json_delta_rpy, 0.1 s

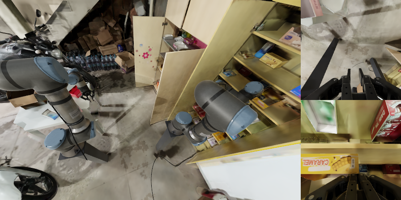R 33 -1006 585, 16 -86 -49, 98 19 0, 2. L 422 350 221, -37 -21 -91, 52 -85 -1, 24. Camera -274 -24 1078, 57 -21 -79, -21 -97 11

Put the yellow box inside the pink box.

{"right": {"position": {"x": 4.8, "y": 4.3, "z": 3.7}, "rotation": {"roll": 1.1, "pitch": 0.0, "yaw": 0.1}, "grip": 0.00}, "left": {"grip": 0.28}}
